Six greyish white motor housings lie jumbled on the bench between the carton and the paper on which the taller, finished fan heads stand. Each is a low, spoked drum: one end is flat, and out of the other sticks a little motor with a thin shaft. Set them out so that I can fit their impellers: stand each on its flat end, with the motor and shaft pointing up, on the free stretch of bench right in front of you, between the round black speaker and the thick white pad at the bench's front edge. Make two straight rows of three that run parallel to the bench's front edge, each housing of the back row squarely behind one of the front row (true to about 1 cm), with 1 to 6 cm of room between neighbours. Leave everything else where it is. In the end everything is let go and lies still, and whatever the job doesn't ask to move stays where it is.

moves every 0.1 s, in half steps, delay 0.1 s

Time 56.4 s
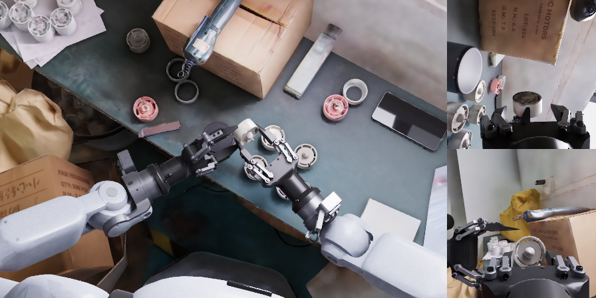C577 R510793324435503576576511564053e623741226 L507791321587506549493403525075e376736248

R546500475476508482490e536458443 L412514528530514533500
R550504461467510475490e539448436 L410524551533514537500
R548500453466510478490 L408524577537512538500e490466510
R545498453466510478490 L414524585537514538500e495484507
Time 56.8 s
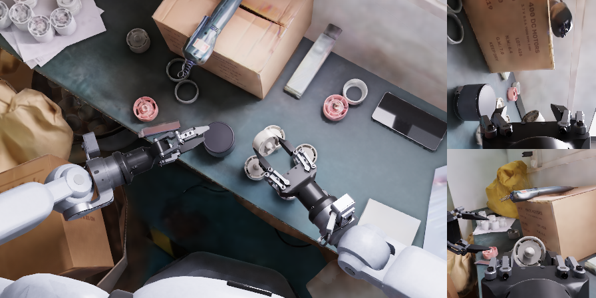C577 R521796319443528577582511557053e630731217 L490794326589517542518402502075e370723250

R546502453465510476490 L417526590535512538500
R544500451467508475490 L419526592535512538500
R545502453467508475490 L421524593535514536500
R543504454465510476490e505486483 L419524594535512536500
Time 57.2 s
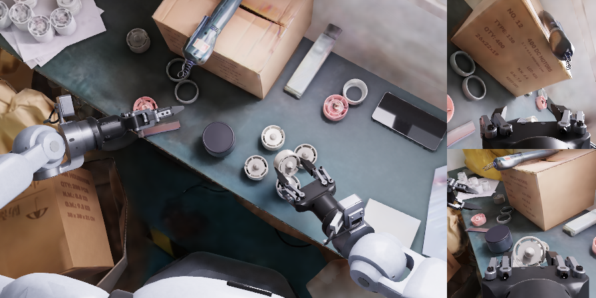C577 R533800308458559569588508547053e635721211 L474801342587532537543413474075e370721253

R543506456465510474490e501498494 L420522596537512536500
R543510456465508476490 L423522591537514534500e518528519
R540516460467508475490 L423524591535512534500e520532521
R540522462467508475490 L421524593535510534500
